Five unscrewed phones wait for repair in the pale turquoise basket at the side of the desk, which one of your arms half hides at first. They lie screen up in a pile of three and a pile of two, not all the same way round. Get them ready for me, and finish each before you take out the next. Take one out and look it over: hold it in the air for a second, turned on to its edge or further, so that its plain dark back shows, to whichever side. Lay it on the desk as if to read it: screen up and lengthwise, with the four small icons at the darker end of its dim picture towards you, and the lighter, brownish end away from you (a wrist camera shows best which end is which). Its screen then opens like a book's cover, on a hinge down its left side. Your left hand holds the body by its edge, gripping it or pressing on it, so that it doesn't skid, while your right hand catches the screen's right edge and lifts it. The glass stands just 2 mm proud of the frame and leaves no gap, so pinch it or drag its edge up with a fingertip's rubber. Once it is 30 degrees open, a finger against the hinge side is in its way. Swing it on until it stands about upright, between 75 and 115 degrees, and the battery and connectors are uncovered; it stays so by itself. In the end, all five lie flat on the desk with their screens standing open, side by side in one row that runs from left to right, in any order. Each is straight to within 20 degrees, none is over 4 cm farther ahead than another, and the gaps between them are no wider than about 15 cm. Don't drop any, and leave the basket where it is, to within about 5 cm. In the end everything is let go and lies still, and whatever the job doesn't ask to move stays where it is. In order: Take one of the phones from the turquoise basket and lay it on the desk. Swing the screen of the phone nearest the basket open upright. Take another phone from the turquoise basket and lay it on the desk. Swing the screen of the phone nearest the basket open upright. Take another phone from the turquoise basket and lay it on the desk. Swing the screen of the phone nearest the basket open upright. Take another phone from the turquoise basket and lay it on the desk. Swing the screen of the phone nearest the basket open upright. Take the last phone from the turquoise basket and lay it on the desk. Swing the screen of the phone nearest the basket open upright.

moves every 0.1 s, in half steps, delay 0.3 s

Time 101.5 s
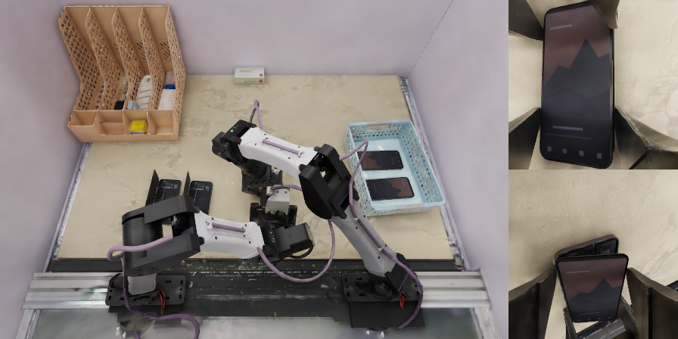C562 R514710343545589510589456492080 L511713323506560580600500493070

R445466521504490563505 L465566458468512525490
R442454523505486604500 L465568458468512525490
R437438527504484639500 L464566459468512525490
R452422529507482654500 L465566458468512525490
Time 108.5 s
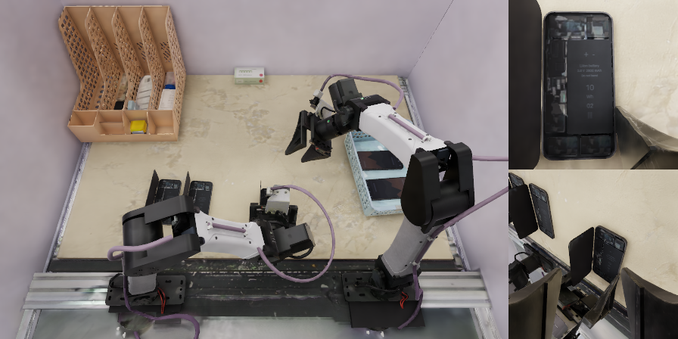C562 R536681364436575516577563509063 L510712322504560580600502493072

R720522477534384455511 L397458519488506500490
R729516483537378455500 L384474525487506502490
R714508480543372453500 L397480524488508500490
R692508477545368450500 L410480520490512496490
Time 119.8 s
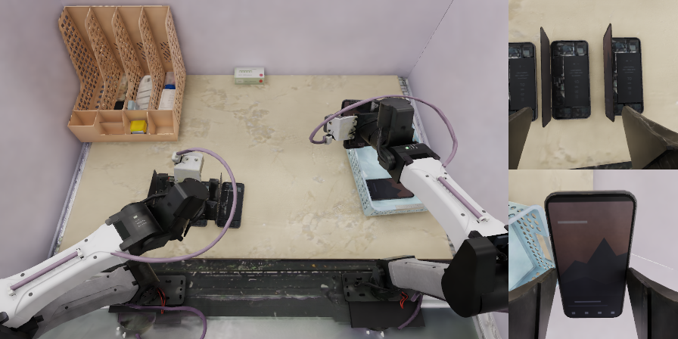C562 R573662380490545589497411545070 L461681326509563577599501488087

R433470433606518499490 L502496504
R455448428597518503490 L502496504
R476420432590518510490 L503494502
R495402439580520514490 L503494502
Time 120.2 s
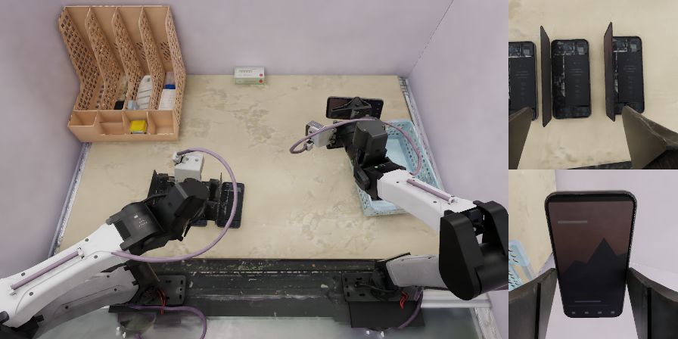C562 R565666384490526596491404526070 L461681326509563577599501488087

R510390450570520517490 L503494502
R522382464561520519490 L503494502
R530380478551518520490 L502494501
R530394481544516520490 L503494502
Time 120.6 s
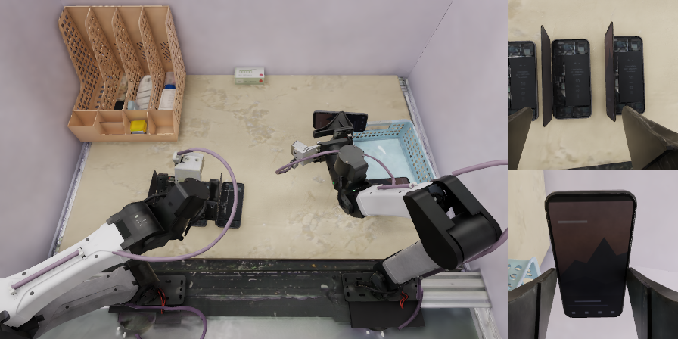C562 R557673379490511599486401509070 L461681326508564577599501488087

R526414481535514516490 L502494501
R525422482531514514490 L502496501
R522428483529512513490
R517436484525508513490
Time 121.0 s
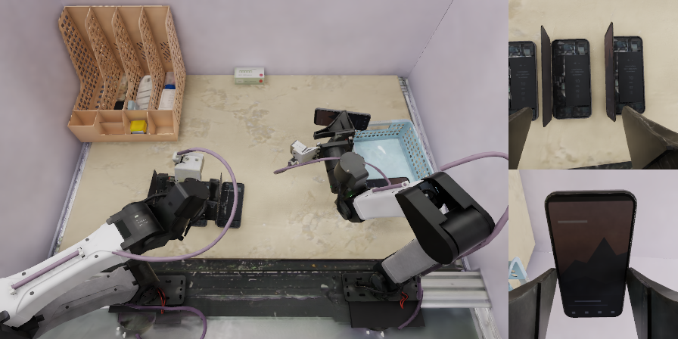C562 R558667377492499600488401498070 L461681326508563577599501488088

R508444486522504511490
R504456490518500509490
R500474496513498506490
R498492499
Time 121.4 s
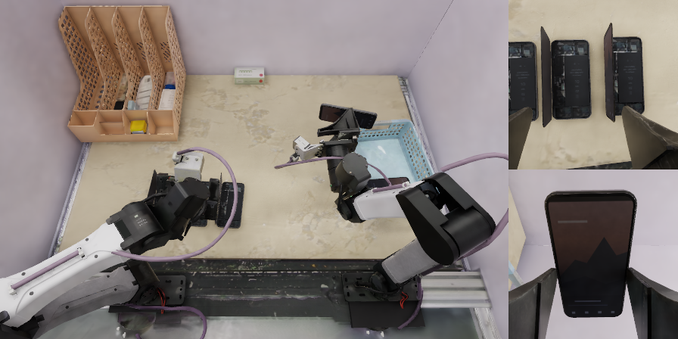C562 R561661376498491600491401491070 L461681326509563577599501488088

R496504502
R495512504
R495514504495498497490
R497514505495500497490
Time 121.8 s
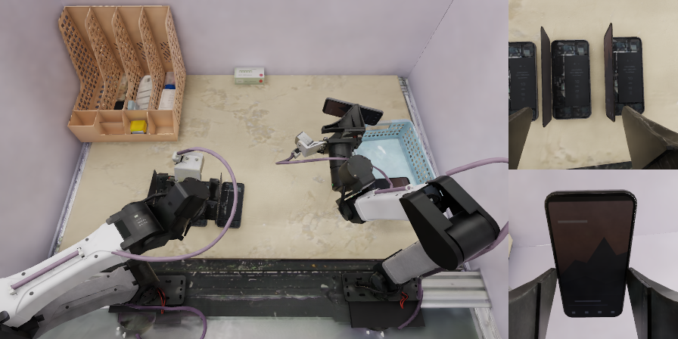C562 R561656375499483599495402483070 L461681326509563577599501488088

R498514503495500497490
R491512499489498503490
R485512493485498509490
R465508476472498527490
R450494463464498544490
R433484445447506568490
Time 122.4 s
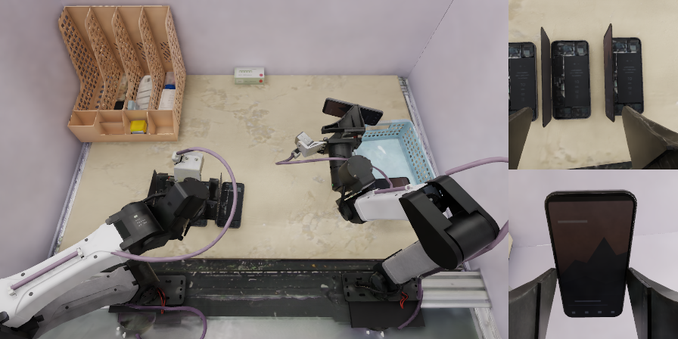C562 R560658375498487599494401487070 L461680326509563577599501488088

R424484437432514585490
R418514427415528593490
R417552409396538598490
R410592394384552602490
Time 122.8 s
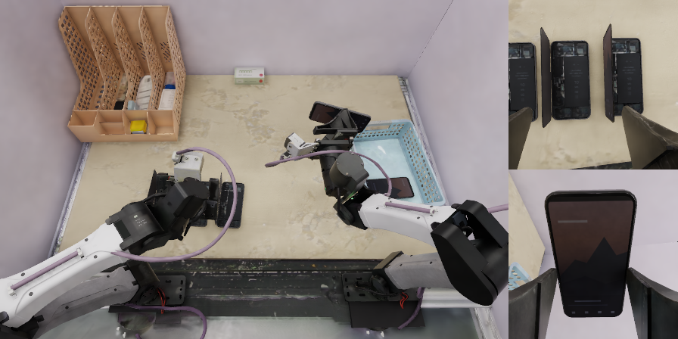C562 R548652368493500600520402502070 L461680326509563577599500488088

R402608377376568607490
R394634363371588611490
R393658348368604609490
R395678338368620602490
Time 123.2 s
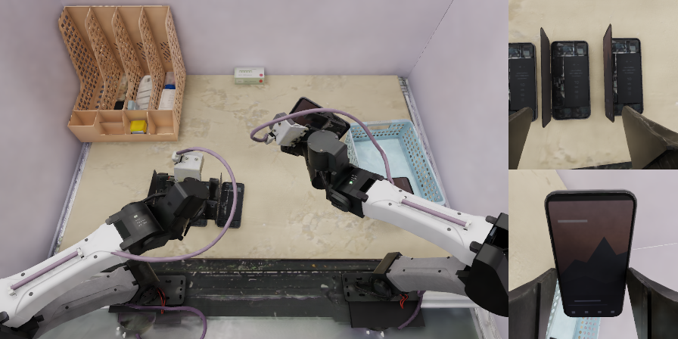C562 R534654364491531595552421531070 L461680326509563577599500488088

R392688331366634596490
R399692335376636581490
R410690344385634566490
R432680365404618547490
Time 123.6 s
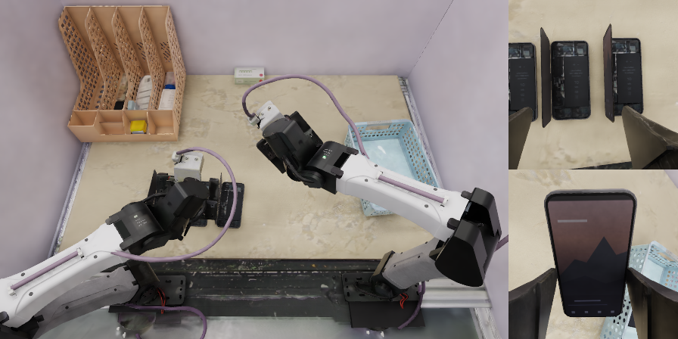C562 R523667356495561579579454541070 L461680326509563577599500488088

R456664389423598530490
R483624420449570514490
R502576450475542506490
R512542470490524501490
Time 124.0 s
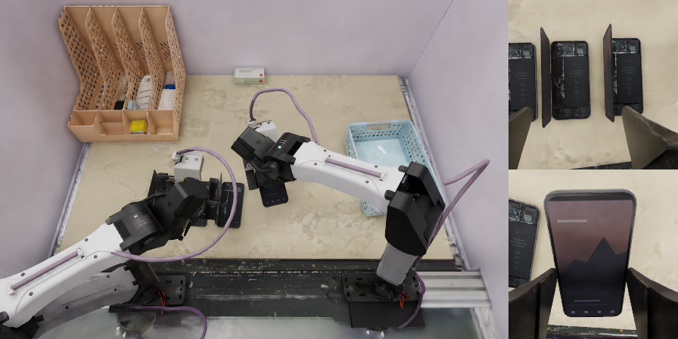C562 R508697339502591540600495507070 L461680326509563577599500488088

R511536481494514499490
R514536485496510495490
R516540486495506492490
R519546484494506491490
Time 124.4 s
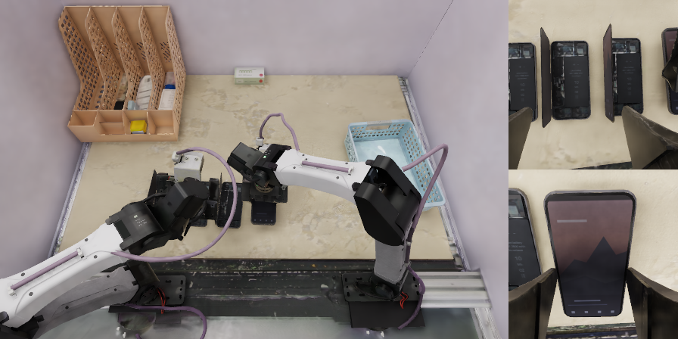C562 R507707335503595532600500492070 L461680326509563577599500488088

R522546483493504489490
R522536483495504490490
R521528485495504490490
R521518485495504490490
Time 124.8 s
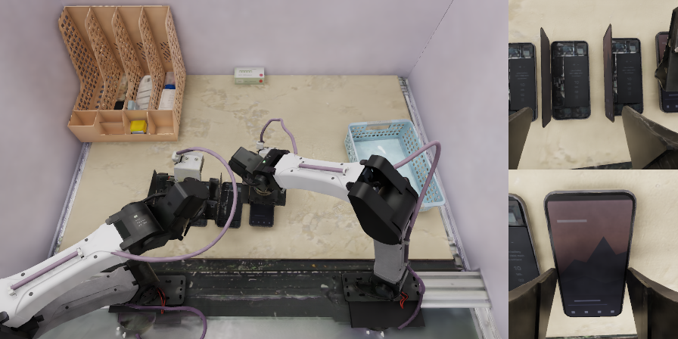C562 R506712335502595532600501491070 L461680326509563577599500488088

R521512485495504490490
R525512482493504489490
R526512481493504489490
R527512479491504488490
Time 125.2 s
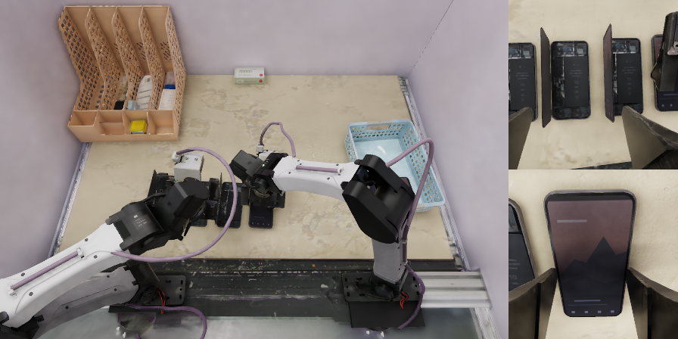C562 R505714335501595533600502491070 L461680326509563577599500488088

R529512480492504486490
R529512480492504486490
R529512480492504486490
R526510481493502489490
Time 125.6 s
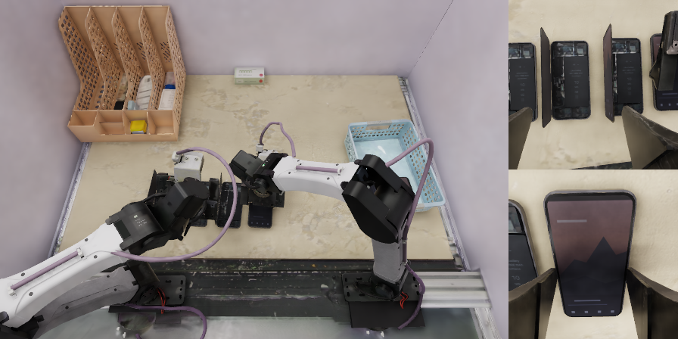C562 R505714336500594533600503490070 L461680326509563577599500488088

R524510484493502489490
R519510488495500490490
R516508489495500492490
R511508493497500493490
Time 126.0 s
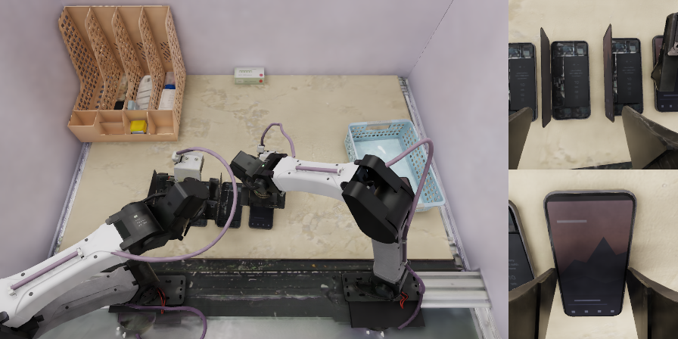C562 R506714335502595532599501489070 L461680326509563577599500488088

R511508493497500493490
R508504495498500496490
R504500498499500497490
R504498498499500497520
R504500498499498497520
R504500498499500497519
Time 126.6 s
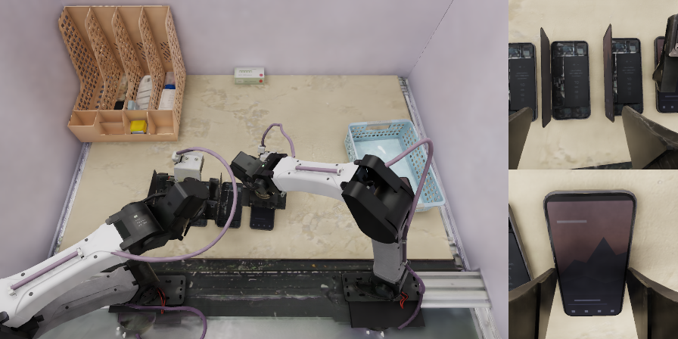C562 R507715334503595531599500489070 L461680326509563577599500488088

hold
R495500501
R493500503
R493500503
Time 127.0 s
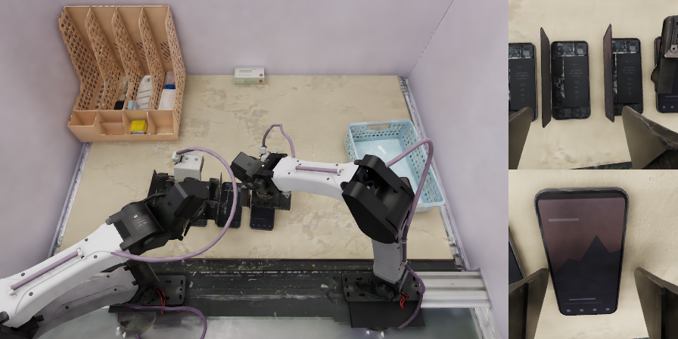C562 R508714333506595530599498488087 L461680326509563577599500488088

R490494505502498504500
R489490507504498505500
R489480510501498505500 L513500501
R487472513501498505500 L528500501
R491464530487498506500 L567498501
R493456550475498506500 L603494504504498498500
R492460570463498508500 L635490510506496494500
R503470579454498507500 L646490514509492489500
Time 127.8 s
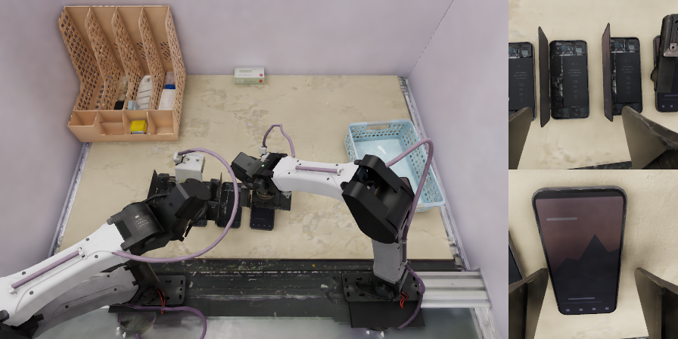C562 R509714333508596528599496488088 L464682325509564576599502487088

R508480556456494506500 L648508518511488486500
R508484533459490506500 L651524517512488484500
R503480507473488507500 L635548517511488486500
R495472501486490508500 L617562515510488487500
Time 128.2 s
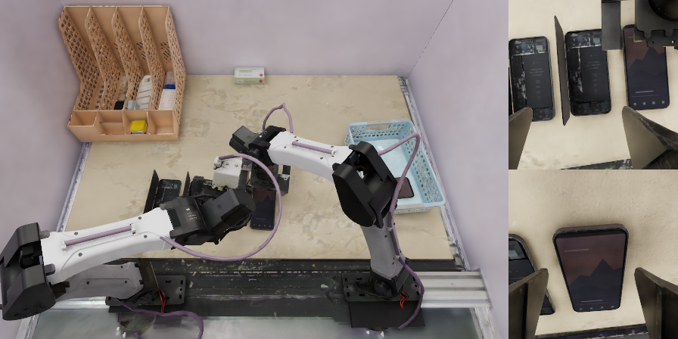C562 R508712346507599511599495484088 L485686325509566575598506483088

R493472500495492509500 L581560517509490485500
R490472508499494509500 L556558516509490485500
R486474515503494511500 L535540516509492485500
R484474518504496512500 L519534511508494491500
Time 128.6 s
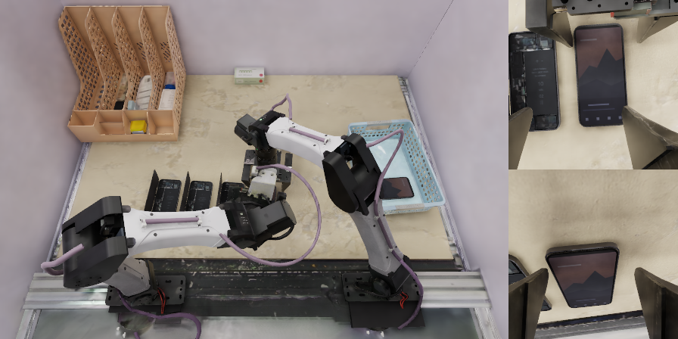C562 R511712345509600498599491487088 L502699325507565576599507485088

R485480517505496510500 L509520508506496494500
R491486511505498508500 L506508506505496496500
R495490509504498505500 L504500505504496498500
R496490507 L500500504
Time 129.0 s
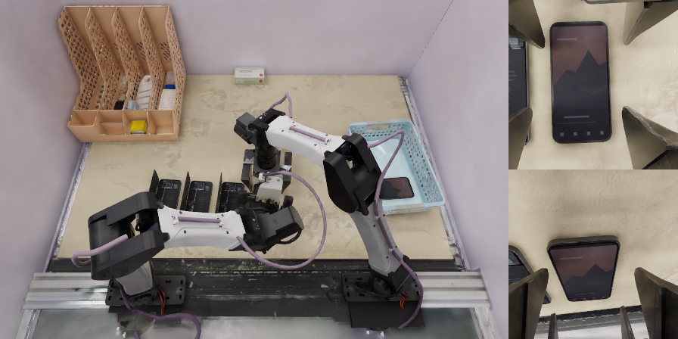C562 R509711346506600497599494489088 L505705326509563577599502487088

R496492507 L498502503
R498492508 L498502503
R498492508 L498502503
R499492506
